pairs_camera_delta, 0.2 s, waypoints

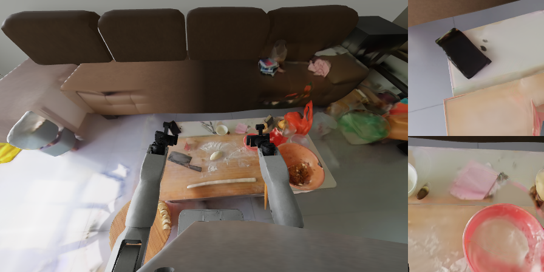R 335 1 851, 5 -35 94, 99 -8 -8, 89. L -228 -10 838, -1 -35 94, 97 21 9, 87. Base. Camera 1437, 0 -52 -86

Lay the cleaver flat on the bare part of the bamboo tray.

L: position x=+7 y=+20 z=+11 rotation rx=-3.0 ry=+1.3 rz=+7.3 grip=-6 | base forward=+0 left=+0 turn_left=+0.0
